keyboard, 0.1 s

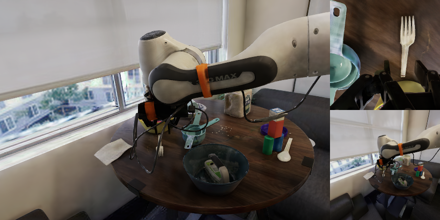R -38 349 637, -1 96 28, -100 -1 1, 42. Camera 423, -3 39 92, 100 9 0

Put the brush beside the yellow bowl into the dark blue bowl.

> a1 f1 x1
